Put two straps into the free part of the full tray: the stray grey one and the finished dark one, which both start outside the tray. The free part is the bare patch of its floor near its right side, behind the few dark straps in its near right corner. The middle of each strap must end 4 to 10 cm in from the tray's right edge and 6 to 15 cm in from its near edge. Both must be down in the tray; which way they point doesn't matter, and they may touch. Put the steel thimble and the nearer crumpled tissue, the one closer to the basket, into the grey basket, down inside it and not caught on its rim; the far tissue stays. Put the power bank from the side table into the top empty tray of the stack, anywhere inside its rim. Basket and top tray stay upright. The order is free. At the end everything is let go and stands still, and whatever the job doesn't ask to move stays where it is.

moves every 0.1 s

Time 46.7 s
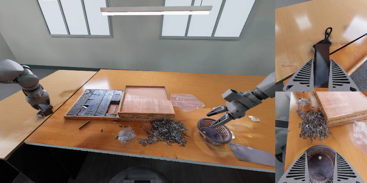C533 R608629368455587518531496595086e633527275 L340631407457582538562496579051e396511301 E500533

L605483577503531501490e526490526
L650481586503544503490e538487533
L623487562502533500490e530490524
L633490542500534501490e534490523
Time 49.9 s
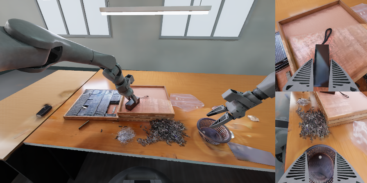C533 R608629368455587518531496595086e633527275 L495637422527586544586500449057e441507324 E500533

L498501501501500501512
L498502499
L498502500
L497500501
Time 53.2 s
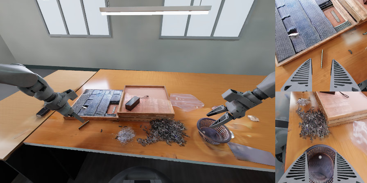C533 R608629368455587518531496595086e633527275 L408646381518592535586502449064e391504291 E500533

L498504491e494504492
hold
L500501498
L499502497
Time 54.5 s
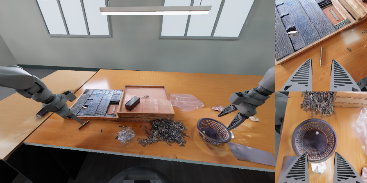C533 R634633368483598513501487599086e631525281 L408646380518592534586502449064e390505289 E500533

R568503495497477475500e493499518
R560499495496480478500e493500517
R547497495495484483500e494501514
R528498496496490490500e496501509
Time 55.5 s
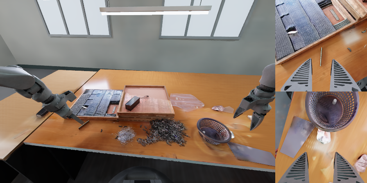C533 R657634366510599507471497596086e628525287 L408647380519592534586502449063e390505290 E500533

R488525499499499501500 L502514507500502499493
R485532498 L502518509500502500485
R484533499499499501500 L503519508500502500485
R488520500 L503512505500501500485
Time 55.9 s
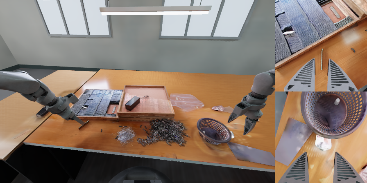C533 R653644365510599506469498595086e627528289 L408653382520592534584502446040e393508295 E500533

R489518499 L503511503500500500485
R488519501500500501500 L503510505500499500485
R488520500 L502511505500499500489
R492512501 L501506504
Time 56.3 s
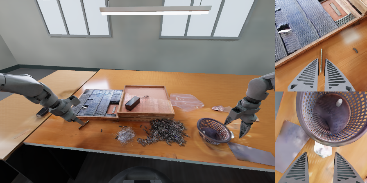C533 R649651365509599505468498595086e627530290 L409658383520592533584501446020e394510298 E500533

R493510501 L501505504
R493511502 L501504505
R493511501 L501504504
R494509500 L501503504
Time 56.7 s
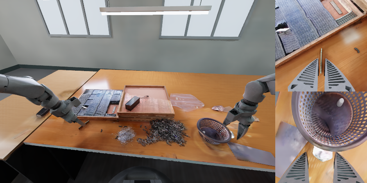C533 R648654365509599505468498595086e626532290 L409660383520592533584501446019e395512299 E500533

R494507501 L501502504
R495506501 L500502504
R495506501 L500502504
R495506501 L501502504
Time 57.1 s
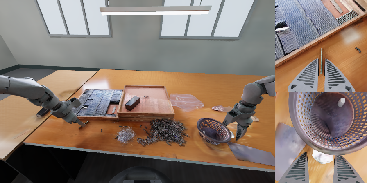C533 R647657365509599505468498595086e626532291 L409661383520592533584501446019e395512300 E500533

R494506502 L501501504
R495504502 L501500504
R497502501 L501499504
R498501501 L501498504
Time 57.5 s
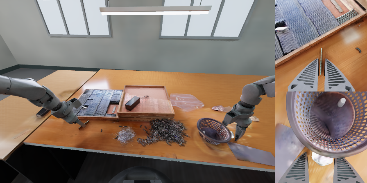C533 R646658365509599505468498595086e626533291 L410662383520592533584501446019e395513300 E500533

R498501501 L501498504
R498501501 L501498504
R498501501 L500499503
R498500501 L500499502
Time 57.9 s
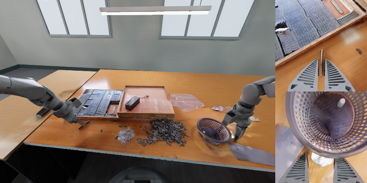C533 R646658365509599505468498595086e626533291 L410662384520592534584501447019e396513300 E500533

hold
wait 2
R498500502
R497499503501499501500
R498499503501499501495 L500500500500500500495
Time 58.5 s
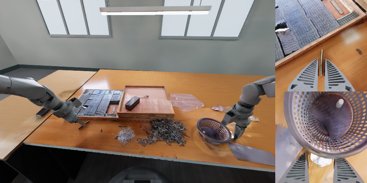C533 R645658366508599506468497595085e626533291 L410661384520592534585501447018e396513300 E500533

R499500501500500501495 L500500500500500500495
R500499501500500500491 L500500500500500500492
R499500499499500500491 L500500500500500500494
R499500499500499500491 L500500500500500500495
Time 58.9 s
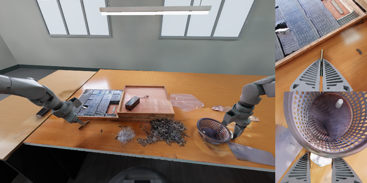C533 R645658366508599506469497595071e626533291 L410661384520592534585502447004e396513300 E500533

R499500500500499500491
R499500500500500500491
R499500501500500500491
R499499501500500500491
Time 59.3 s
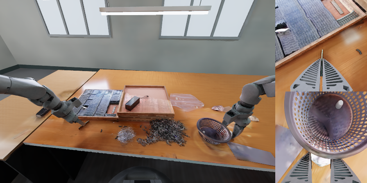C533 R645657366508599506468497595062e626533291 L410661384520592534585502447003e396513300 E500533

R501499500500500500495
R500499499500500500495
R504495499500500500495 L500496500
R509491500500500500505 L500492500
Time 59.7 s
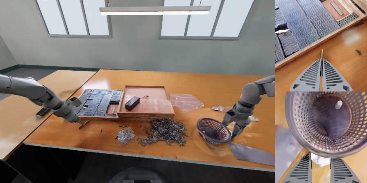C533 R645656366508599506468497595062e626532291 L410660385520592534585502447003e395512300 E500533

R518481500 L499484499
R523473501 L498478498
R519465503 L499474499
R512462504 L499474499
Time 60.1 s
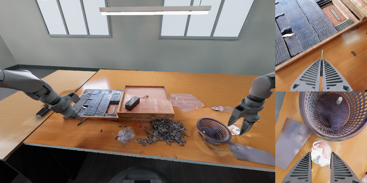C533 R653646366508600505468497595062e627531290 L410652385520592534585501447003e394508297 E500533

R504469504 L499484499
R500479503 L499494499
R498486500 L499501497
R501489499 L499502496
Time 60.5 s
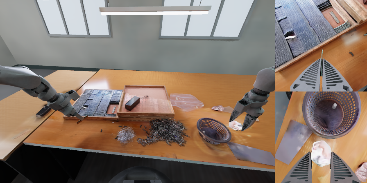C533 R652638367507600506468496595062e628527289 L410649385520592534585502447003e393506295 E500533

R502491499 L499502497
R502493499
R502494499
R503494499
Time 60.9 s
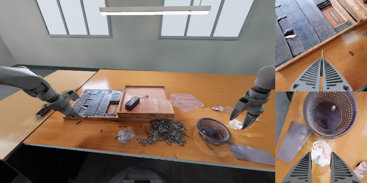C533 R651636367507600507468496595062e628526288 L410649384520592534585502447003e393506295 E500533

R503494499
R503494499
R503497498
R504499498
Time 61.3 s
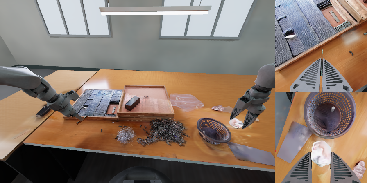C533 R651634367507600507468496595062e628525287 L410649384520592534585502447003e393506295 E500533

R504500498
R504499499
R504499499
R504499499
R503500499
R502500500
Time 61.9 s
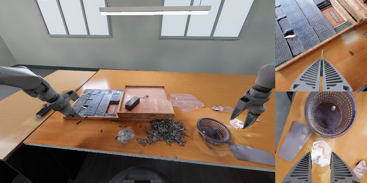C533 R652634366508600506468496595062e628525287 L410649384520592534585502447003e393506295 E500533

hold
hold
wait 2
L500499504e501500502
L499497513501497501500e505499507
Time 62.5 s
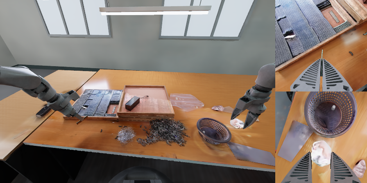C533 R652634367508599506468497595062e628525287 L410649385520592534585502447003e394506296 E500533

L498495525503494502500e511498513
L501493536504491502500e516498519
L505491545504489502500e522499524
L510491548504488502500e527501528
